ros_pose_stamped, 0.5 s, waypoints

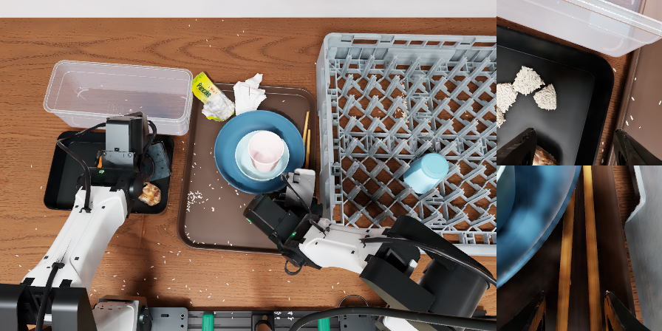R 263 -83 19, 64 -18 -75, -14 -98 11, 35. L 330 231 102, 52 -3 -85, 18 -97 15, 48. Camera 16 29 913, 34 0 -94, 0 -100 0
right_pose: {position: {x: 0.2631, y: -0.0825, z: 0.0194}, orientation: {x: 0.933, y: -0.048, z: 0.348, w: 0.079}}
right_gripper: {position: 0.0354}
left_pose: {position: {x: 0.3302, y: 0.2306, z: 0.1015}, orientation: {x: 0.956, y: 0.109, z: 0.269, w: 0.046}}
left_gripper: {position: 0.0485}

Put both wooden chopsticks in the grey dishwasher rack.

right_pose: {position: {x: 0.2639, y: -0.0873, z: 0.0159}, orientation: {x: 0.934, y: -0.052, z: 0.343, w: 0.082}}
right_gripper: {position: 0.0272}
left_pose: {position: {x: 0.3682, y: 0.1782, z: 0.1146}, orientation: {x: 0.921, y: 0.248, z: 0.300, w: -0.004}}
left_gripper: {position: 0.0497}
